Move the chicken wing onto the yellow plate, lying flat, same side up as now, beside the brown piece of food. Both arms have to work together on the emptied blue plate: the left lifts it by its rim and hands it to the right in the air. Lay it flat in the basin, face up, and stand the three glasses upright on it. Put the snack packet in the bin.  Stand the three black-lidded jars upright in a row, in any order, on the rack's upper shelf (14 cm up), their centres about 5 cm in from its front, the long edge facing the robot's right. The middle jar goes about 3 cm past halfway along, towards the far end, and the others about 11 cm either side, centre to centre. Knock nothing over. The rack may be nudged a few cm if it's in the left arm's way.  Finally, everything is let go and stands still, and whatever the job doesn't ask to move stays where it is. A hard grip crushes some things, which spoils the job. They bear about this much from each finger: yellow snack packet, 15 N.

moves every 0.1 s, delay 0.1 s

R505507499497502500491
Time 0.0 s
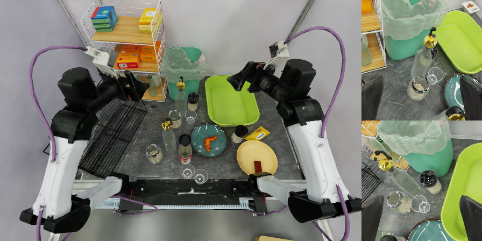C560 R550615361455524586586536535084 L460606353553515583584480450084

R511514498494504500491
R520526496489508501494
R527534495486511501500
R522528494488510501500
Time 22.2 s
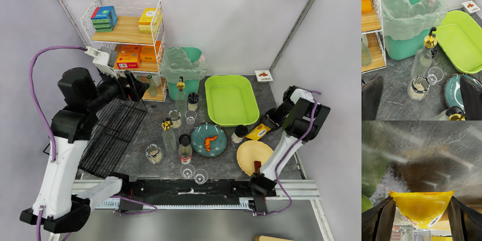C560 R610708358475596487556503417055 L460606353553515583584480450084

R516480507498498501500
R510482500500496500500
R505482497502493498500
R501476494506491495500
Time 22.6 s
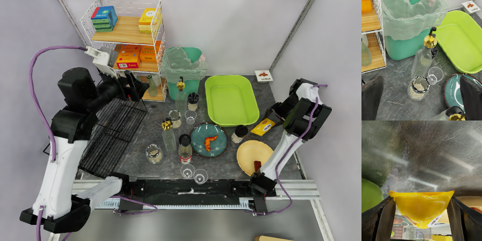C560 R614702360475596487557504418055 L460606353553515583584480450084

R500467494511489493500
R496454493517486490500
R495445497522484487500
R491443501525482485500
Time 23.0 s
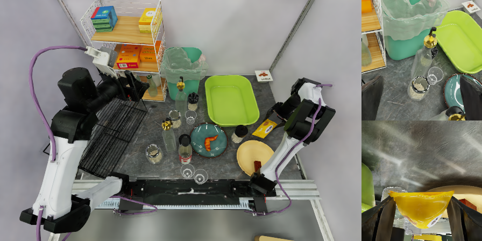C560 R612693355479597492565508424055 L460606353553515583584480450084

R487444503526481485500
R484446505526481485500
R482446507526482486500
R477443512526483487500
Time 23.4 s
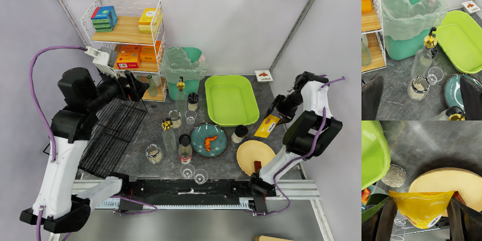C560 R604676352489599511578515439055 L460606353553515583584480450084

R472440516527484488500
R466439524527486490500
R463436530528488492500
R461434540529491495500
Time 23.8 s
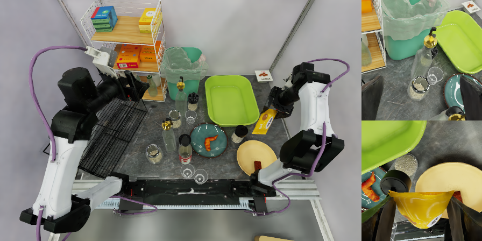C560 R594662353494596527587518455055 L460606353553515583584480450084

R459433544529494497500
R457434548528497500500
R455435550527499502500
R455438555526500503500
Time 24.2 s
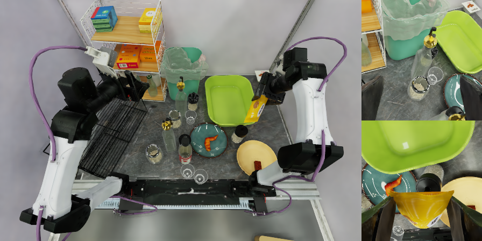C560 R580646361491588546592524471055 L460606353553515583584480450084

R456445558524501504500
R456450561524501504500
R455450562525502505500
R461450558526502504500
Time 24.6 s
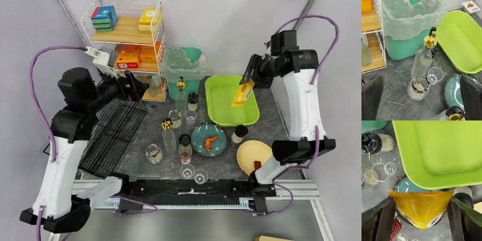C560 R562632374485578560593532482055 L460606353553515583584480450084

R466451555527503504500
R471453551526503504500
R480459543523504504500
R478457544524503504500
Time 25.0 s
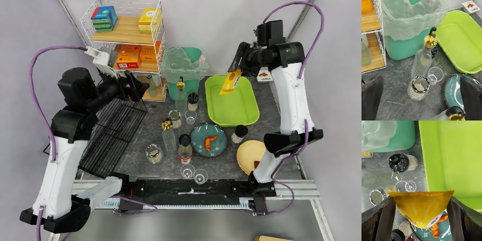C560 R553625383482570569593536489055 L460606353553515583584480450084

R475457544525502503500
R470452547528501503500
R474455542526501503500
R475454542527501504500
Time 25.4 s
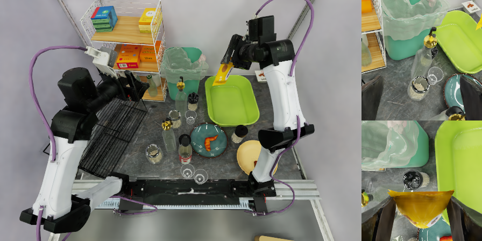C560 R545621391480561576593537495055 L460606353553515583584480450084

R475451543529502504500
R470447546532501503500
R465446548534500503500
R464446548534499502500
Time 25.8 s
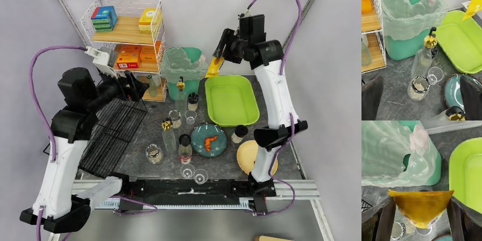C560 R535617399477548584593537504055 L460606353553515583584480450084

R468446546534500502500
R468447544534500501500
R466447542535499501500
R468448538534499502500
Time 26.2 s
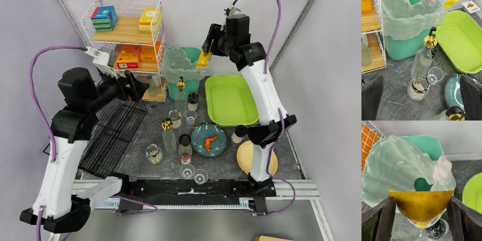C560 R525614409474534590593533515055 L460606353553515583584480450084

R467456536532497500500
R466465534529497498500
R474470527524498498500
R477485520517496495500
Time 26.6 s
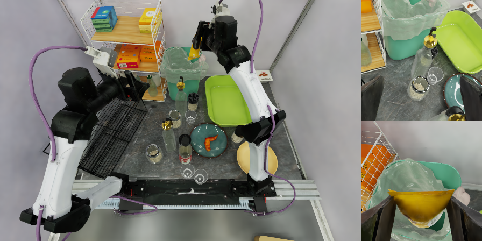C560 R516613416469522593593526525055 L460606353553515583584480450084

R481492513513495492500
R486485509512495494500
R486493505509493492500
R485505503505491491500
